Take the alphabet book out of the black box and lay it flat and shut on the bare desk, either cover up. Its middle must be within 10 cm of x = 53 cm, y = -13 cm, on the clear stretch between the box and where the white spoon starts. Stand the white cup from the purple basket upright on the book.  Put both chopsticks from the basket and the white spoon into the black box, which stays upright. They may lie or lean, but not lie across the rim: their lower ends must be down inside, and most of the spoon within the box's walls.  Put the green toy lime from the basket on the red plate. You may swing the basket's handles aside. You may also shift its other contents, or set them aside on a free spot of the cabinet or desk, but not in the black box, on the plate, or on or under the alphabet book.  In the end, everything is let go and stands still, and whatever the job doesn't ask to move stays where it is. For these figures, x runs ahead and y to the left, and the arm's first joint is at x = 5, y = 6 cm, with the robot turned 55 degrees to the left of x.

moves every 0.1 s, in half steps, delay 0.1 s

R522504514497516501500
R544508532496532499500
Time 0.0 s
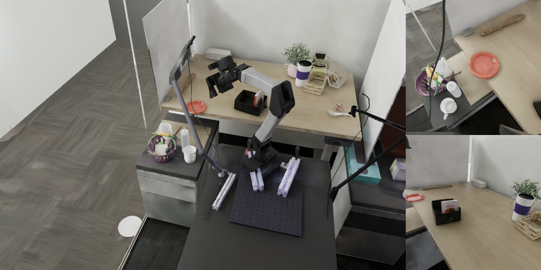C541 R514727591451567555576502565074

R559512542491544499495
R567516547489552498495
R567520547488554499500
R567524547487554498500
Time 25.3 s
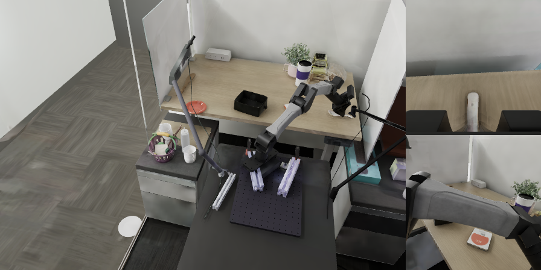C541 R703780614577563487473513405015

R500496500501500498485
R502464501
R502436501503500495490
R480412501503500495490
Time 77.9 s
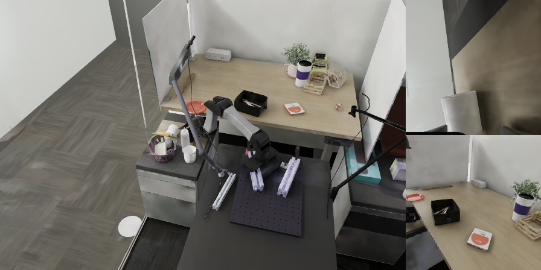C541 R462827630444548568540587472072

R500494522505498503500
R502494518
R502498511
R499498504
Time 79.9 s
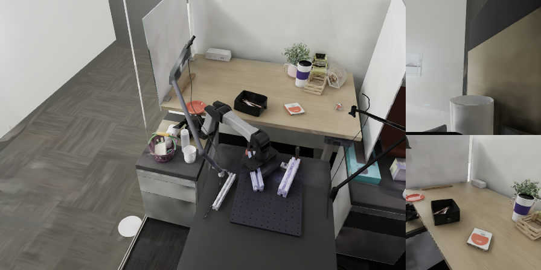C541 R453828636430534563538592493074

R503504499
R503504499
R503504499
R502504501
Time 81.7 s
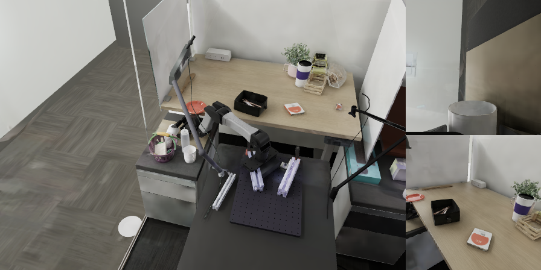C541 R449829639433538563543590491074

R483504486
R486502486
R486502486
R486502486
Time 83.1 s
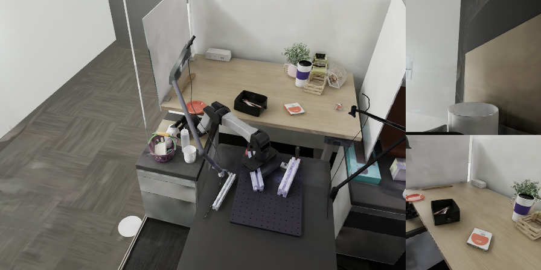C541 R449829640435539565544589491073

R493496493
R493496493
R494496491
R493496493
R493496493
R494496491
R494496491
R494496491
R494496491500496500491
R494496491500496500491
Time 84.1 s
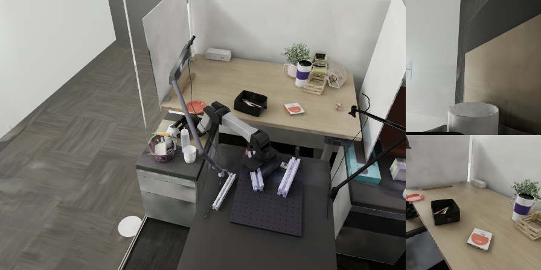C541 R448829640435539565545589491068

R493496493
R494496494
R496496495
R496496495
R496496495
R498496496
R498496496
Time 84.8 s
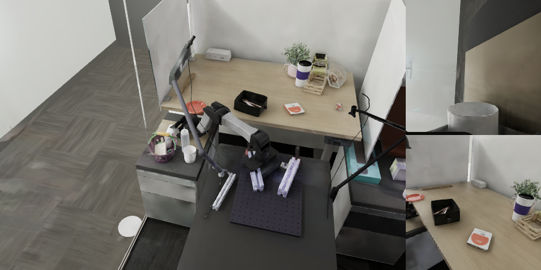C541 R448829639435539565545589491067

R499496497
hold
hold
hold
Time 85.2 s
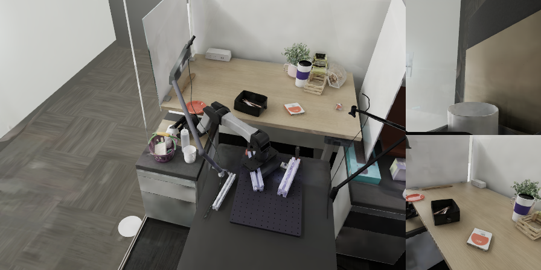C541 R447829638434539564545589492067

R503498502
R502498504
R502498504
R502498504
R502498504
R502498504
R502498504
R501498506
R501498506
R501498506
R501498506
R501498506
R501498506
R502498504
R502498504
R501498503
R501498503
R498490506502500501495
R494482508503500502505
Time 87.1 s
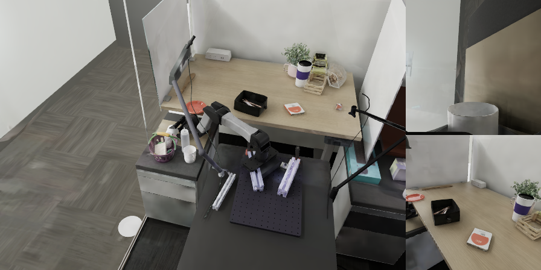C541 R447829638434540564545589492067

R508478510499508504500
R521476512497514505500
R534476510494522508500
R541476515493526510500
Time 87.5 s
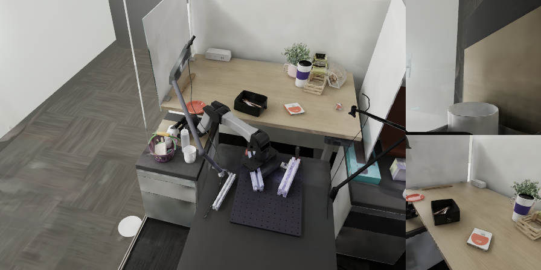C541 R450829637436541565545589489067

R544476517492528509500
R546474518492530509500
R547472517491530511500
R546470518492532512500
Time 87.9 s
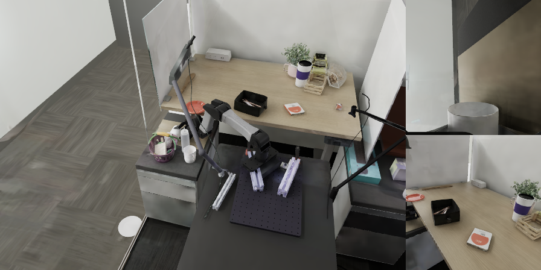C541 R456829635443544569542588479067

R544470520491532511500
R543468522491532511500
R542468520489532512500
R539468521489530512500
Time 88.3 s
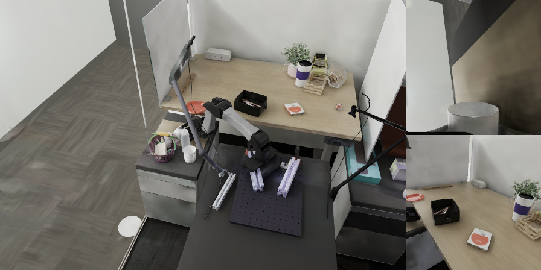C541 R463828634452548573538587468067

R539470521488530511500
R540470519488530511500
R538470518488530511500
R538470518488530511500
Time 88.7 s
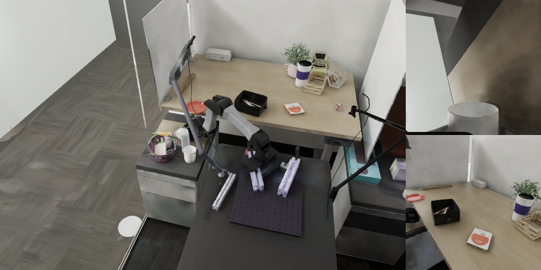C541 R468827633460553574532584457067

R536474514488528511500
R532474514491526511500
R527478513493524510500
R524480514494522508500
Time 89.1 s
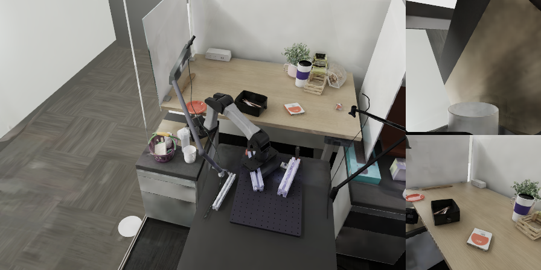C541 R472826632467558574526581448067

R522482510493520507500
R521480509493518507500
R518478509496516507500
R512478511500514507500
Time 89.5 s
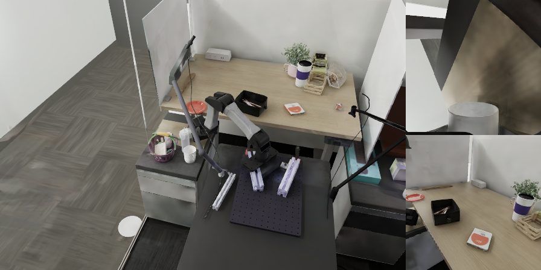C541 R476827630472562573523578442067

R508480513500510507500
R506482513501508506500
R503480514501506506500
R502480516504506505500
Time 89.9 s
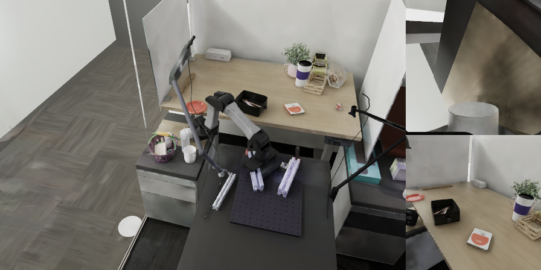C541 R476826630473563573521578441067

R502480516504506505500
R501482513502504504500
R501486510
R503492507
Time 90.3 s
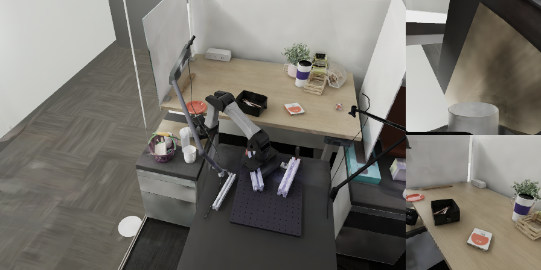C541 R476824631473562574519579441067

R505500503
R506504502
R504504501
hold
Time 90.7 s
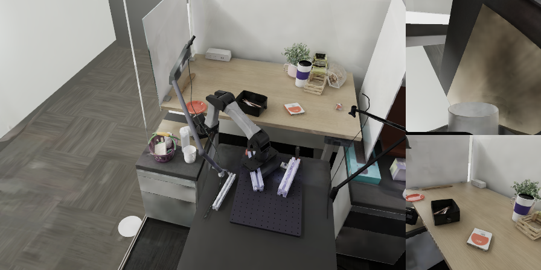C541 R476824632474561574518579441067

hold
R499504497
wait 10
R510496492496506499500
R521490487491512499500
R532488478486518496500
R531478482488520497500
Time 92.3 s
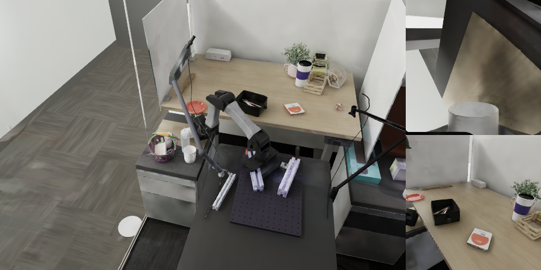C541 R481826629479567571519574436067

R530472484491520496500
R529476478490518493500
R532482471489516491500
R529486464492512487500
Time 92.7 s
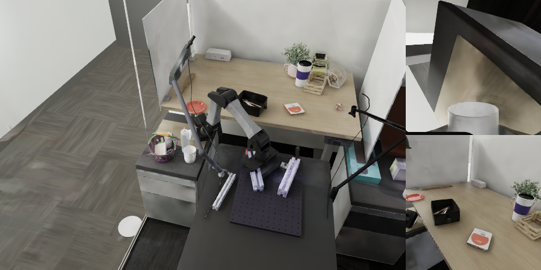C541 R489825625490574567517567428067

R525482462493508486500
R525478459495504482500
R523468462497498479500
R522464464501496474500
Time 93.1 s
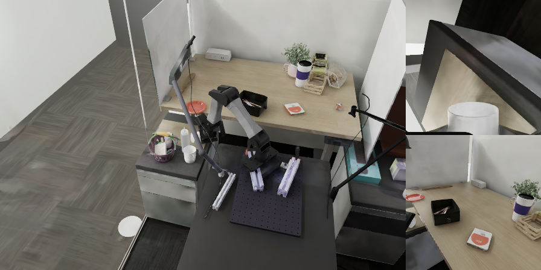C541 R495824617501578562522560423067

R518454473506490473500
R514450478509486472500
R514444483512482472500
R514442486511482469500
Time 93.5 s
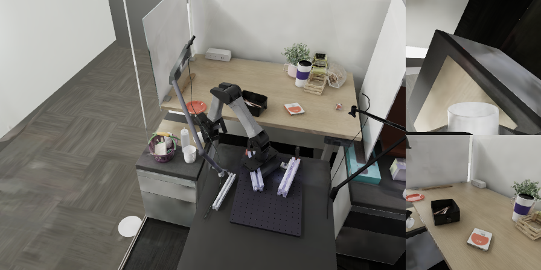C541 R499817613508577564533558426067

R514440486512478467500
R515438488512476467500
R517434489513474466500
R518434488512474464500
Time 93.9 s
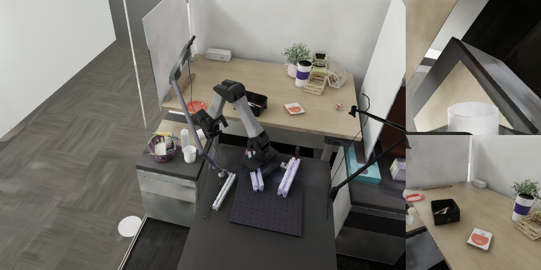C541 R502808612512571569548557433067

R519432486510472463500
R522430486510470463500
R526428486508466462500
R530428484507464461500
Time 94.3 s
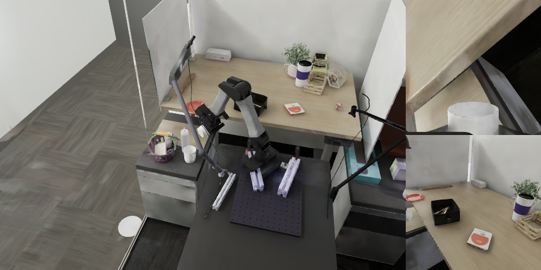C541 R505796611513565575564552443067

R534430484503462459500
R539430485502462458500
R540430486502462458500
R541432489503460459500
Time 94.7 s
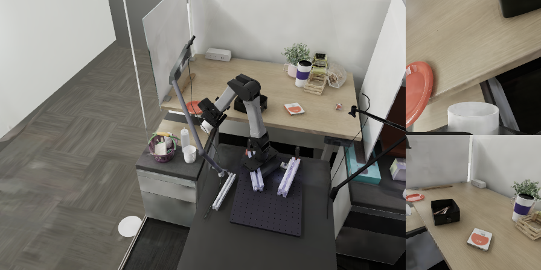C541 R509784609510561578581541458067

R545430494503460459500
R547428498503460459500
R550420504504460457500
R553412511507462457500
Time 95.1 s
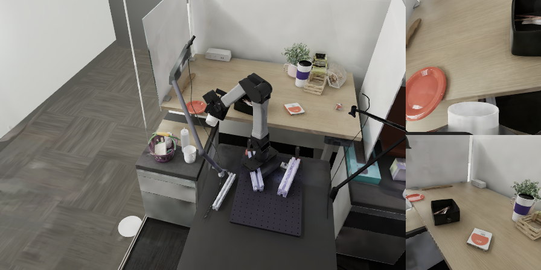C541 R516770610506556583592529474067

R558408514509464458500
R560404518512468457500
R575408524512478464500
R588412530513486470500
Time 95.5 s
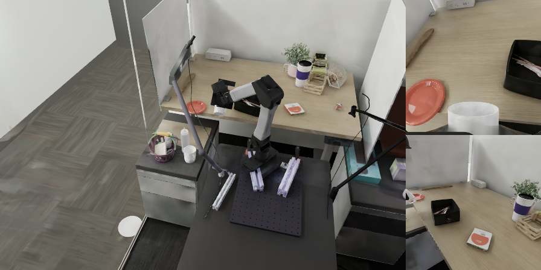C541 R527754613504549587598513488067

R601416536514494476500
R602420534516496477500
R593438526513498480500
R580454520511498483500
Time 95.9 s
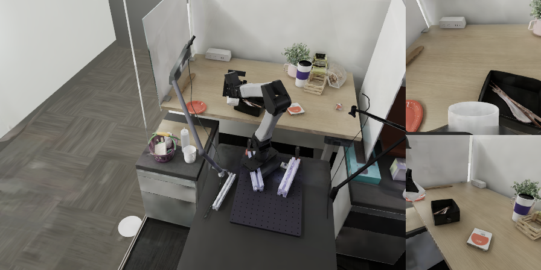C541 R545741619512540591599506485067

R575470514507498486500
R549492506501496488500
R551500503499498490500
R560502504501502491500
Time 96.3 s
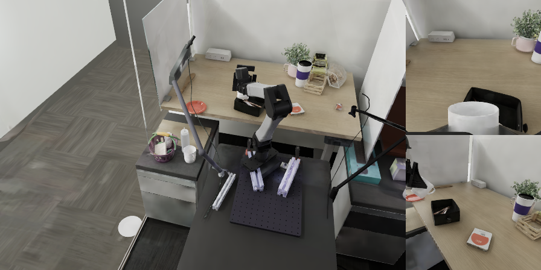C541 R556736621516535592598502482067

R578498506503506492500
R555500503502504494500
R552502501502502494500
R559506501502504494500
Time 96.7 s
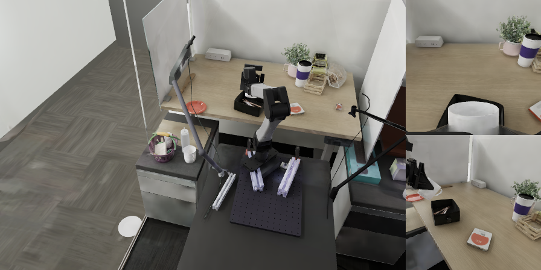C541 R568735622523531592597502475067

R577508503502508494500
R554508502501504496500
R552508501501502496500
R558510503502504494500
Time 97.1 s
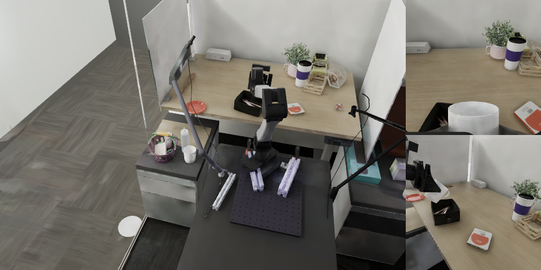C541 R579734623530527591595501468067

R576510505503508495500
R551516503499504494500
R550526504496502495500
R557532509496502495500
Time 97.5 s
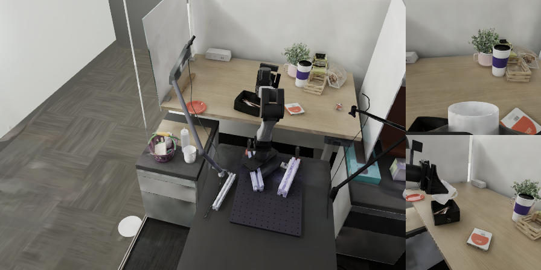C541 R591733624537521590592502462067

R571534509498506496500
R574538511499506494500
R573542513499506494500
R563546510496504495500
